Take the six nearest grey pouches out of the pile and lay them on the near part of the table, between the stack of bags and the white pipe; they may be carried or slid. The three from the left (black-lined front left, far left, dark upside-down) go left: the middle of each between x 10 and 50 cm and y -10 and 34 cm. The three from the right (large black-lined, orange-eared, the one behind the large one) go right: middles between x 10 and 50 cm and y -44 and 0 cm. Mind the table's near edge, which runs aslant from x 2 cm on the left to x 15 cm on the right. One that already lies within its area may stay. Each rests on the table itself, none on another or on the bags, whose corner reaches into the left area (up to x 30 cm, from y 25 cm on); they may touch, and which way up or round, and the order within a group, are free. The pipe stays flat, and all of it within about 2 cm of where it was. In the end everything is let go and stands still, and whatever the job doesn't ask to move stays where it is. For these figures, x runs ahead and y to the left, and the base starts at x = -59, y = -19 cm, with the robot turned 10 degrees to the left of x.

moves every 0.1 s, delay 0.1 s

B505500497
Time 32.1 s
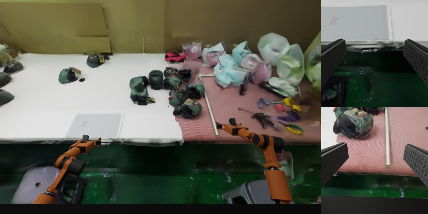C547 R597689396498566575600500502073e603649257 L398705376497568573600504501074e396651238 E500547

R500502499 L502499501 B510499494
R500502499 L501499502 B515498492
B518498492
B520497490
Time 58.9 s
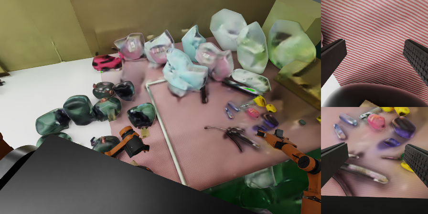C553 R646688353524566571595500468073e604647220 L469707340500599517600500496074e419650273 E520553

L505470564503493500500e519490556
L505470565503492500500e518486558
L504472567502491500500
L504474568502490500500
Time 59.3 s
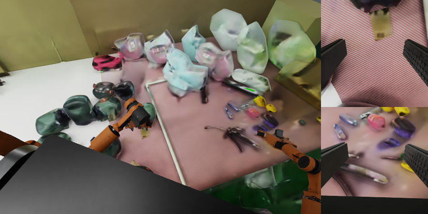C553 R646688353524566571595500468073e604647220 L470696367497598520600501508074e427645295 E520553

L505476568501491500500
L504478568500491500500
L504482569501492500500
L505485568501493500500e509460554
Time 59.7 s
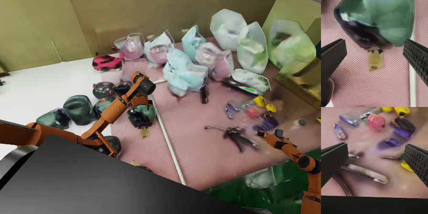C553 R646688353524566571595500468073e604647220 L471687395494598521598502521074e435633317 E520553

L504490553501495500500e505466542
L502492540502497500500
L501497519
L501498506
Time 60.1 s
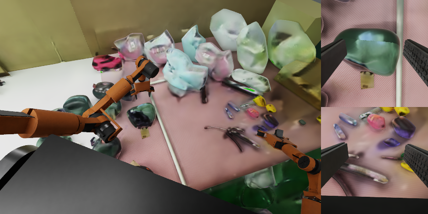C553 R646688353524566571595500468073e604647220 L472684412493597522597501526074e437622330 E520553

hold
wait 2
L497510505502500500500
L495520511505500501500
L492534517508500502500
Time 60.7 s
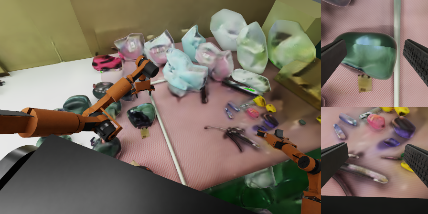C553 R646688353524566571595500468073e604647220 L472688414493597525596500526074e437623329 E520553

L490543521510501503500
L490547522510501504500
L492547523510501503500
L494543521509501502500
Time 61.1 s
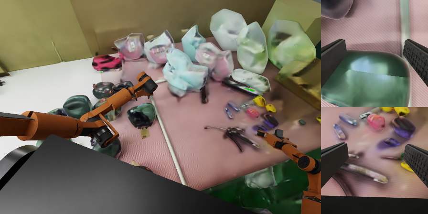C553 R646688353524566571595500468073e604647220 L468707424489591540597500526074e435626327 E520553

L494540518507500502500
L498525503503500501500
L502511489
L503506480497500499500
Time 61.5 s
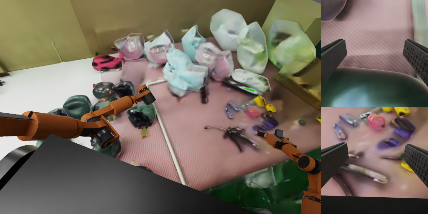C553 R646688353524566571595500468073e604647220 L467717426488588545597500526074e435627326 E520553

L502504476495500499500
L503501471494500499500
L503502466493500498500
L503503456491500497500e488515484
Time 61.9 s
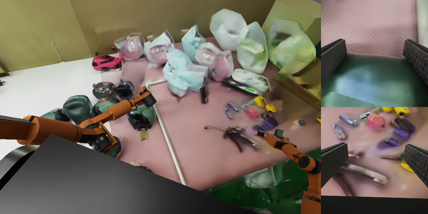C553 R646688353524566571595500468073e604647220 L468718414490592538597501525074e432632320 E520553

L502502448489500497500e488516481
L501503445490500498500
L502502446491500498500
L502502445494500499500
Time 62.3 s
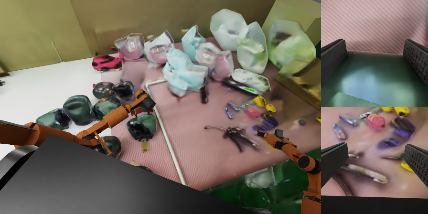C553 R646688353524566571595500468073e604647220 L469718392493597524597500525074e428639310 E520553

L502502446496500499500
L502503445
L502502446
L501503456
